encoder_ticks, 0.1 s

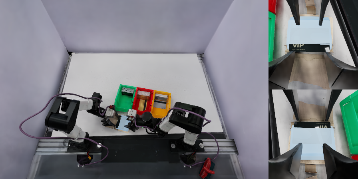R joints 64 103 22 60 -10 -4, 139 58 33, 23 90 -36, 97 -25 1, 41. L joints -13 91 30 -31 63 91, 156 130 28, -22 -86 -46, -97 24 0, 60. Camera -169 17 957, 52 -1 -86, 0 -100 1
2781,3225,2294,2731,1936,2000,41,1899,3081,2390,1697,2769,3088,60

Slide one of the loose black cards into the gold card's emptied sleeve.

2782,3221,2295,2707,1939,1998,42,1899,3081,2390,1695,2769,3088,59
